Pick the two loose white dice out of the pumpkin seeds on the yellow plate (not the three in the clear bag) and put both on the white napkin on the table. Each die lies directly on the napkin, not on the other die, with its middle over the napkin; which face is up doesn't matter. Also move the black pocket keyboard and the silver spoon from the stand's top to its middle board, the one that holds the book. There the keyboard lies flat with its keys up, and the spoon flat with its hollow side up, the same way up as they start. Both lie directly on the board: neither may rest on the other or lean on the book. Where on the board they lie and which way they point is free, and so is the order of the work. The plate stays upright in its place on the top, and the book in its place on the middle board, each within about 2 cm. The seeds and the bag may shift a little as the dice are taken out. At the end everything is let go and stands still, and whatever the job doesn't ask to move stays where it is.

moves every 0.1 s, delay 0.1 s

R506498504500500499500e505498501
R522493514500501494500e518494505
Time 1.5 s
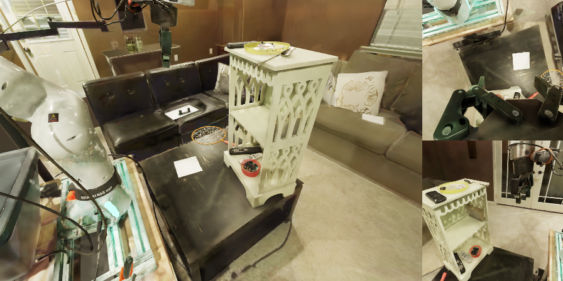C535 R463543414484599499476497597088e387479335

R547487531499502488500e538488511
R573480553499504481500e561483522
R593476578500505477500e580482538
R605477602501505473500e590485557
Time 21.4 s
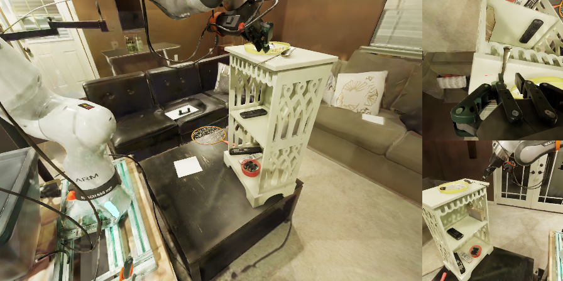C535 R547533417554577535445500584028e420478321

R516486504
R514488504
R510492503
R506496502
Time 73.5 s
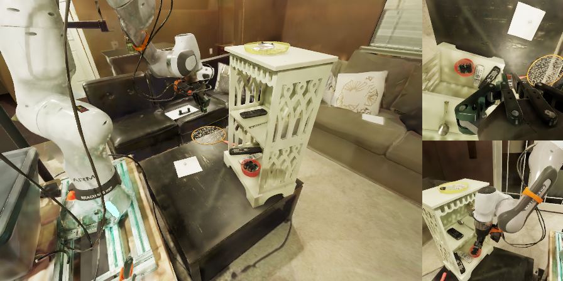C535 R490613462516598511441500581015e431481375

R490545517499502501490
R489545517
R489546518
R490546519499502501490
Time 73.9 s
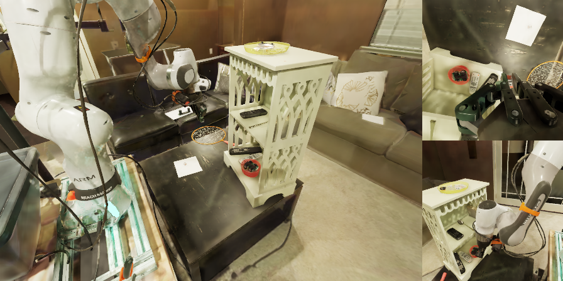C535 R485626464515598510441500581015e433485384

R490546519
R492547520
R492547522
R492548522499502501490
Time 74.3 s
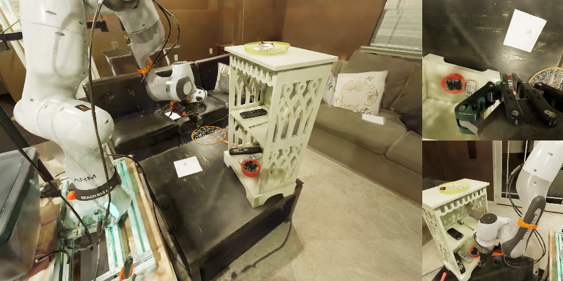C535 R479641466513599509441500581015e436492394

R492549522
R492550522
R491550523500502501490
R490551522
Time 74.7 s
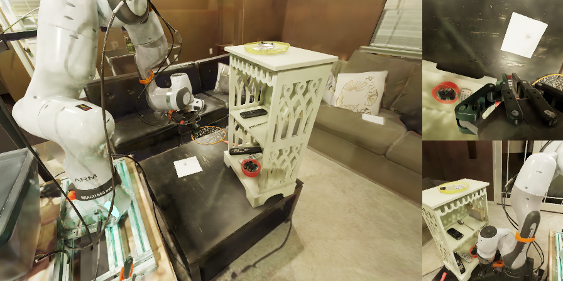C535 R475653469512599508441501581015e437499402

R490551523499502501490
R490552522
R490552523500502501490
R489553523500502502490
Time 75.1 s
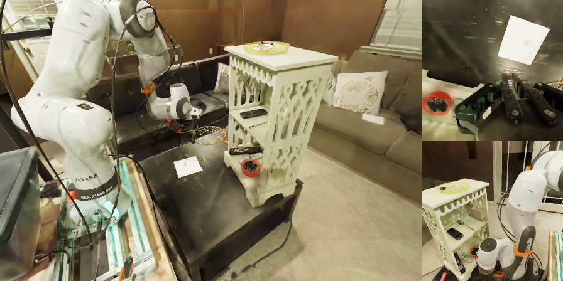C535 R470666471512599507441501581015e437509410

R489553522
R489554522500503502490
R488554522500503501490
R487554522500503501490
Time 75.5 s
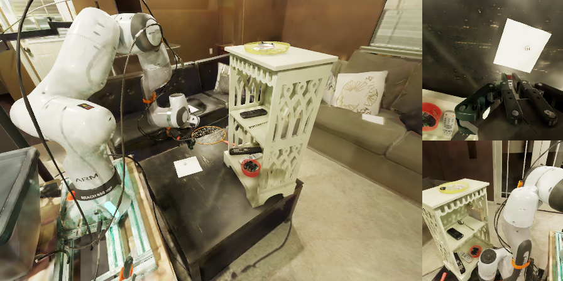C535 R465681474510599506441501581015e437521418

R486555522
R486555522500503502490
R486555522500503502490
R487556521500503502490
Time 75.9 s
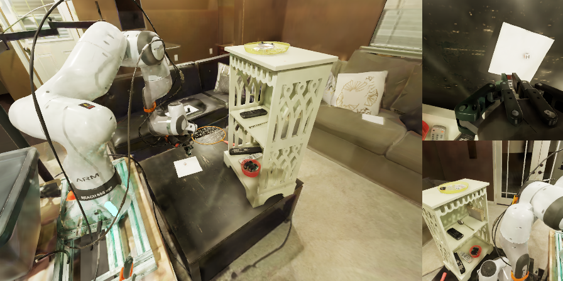C535 R460695477509599505440501580015e436533423

R488557521500503502490
R488556520500504502490
R492544517500504502490
R495540515500504502490
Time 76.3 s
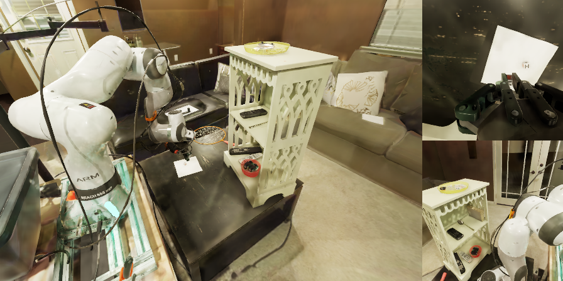C535 R457706479508600505440501580015e436544425

R497536514500504501490
R497534513500504501490
R497531511500504501490
R497528510500504502490
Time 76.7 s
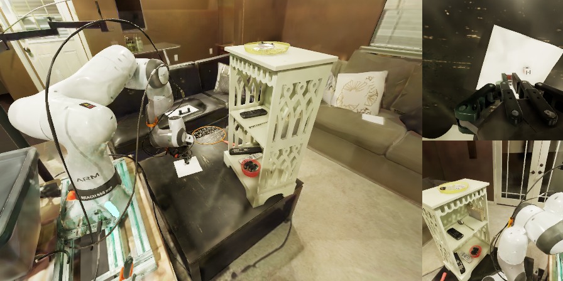C535 R456714481508600505439501580015e435552426

R498525509500505502490
R499522508500505502490
R499520507500505502490
R499519507500505502490
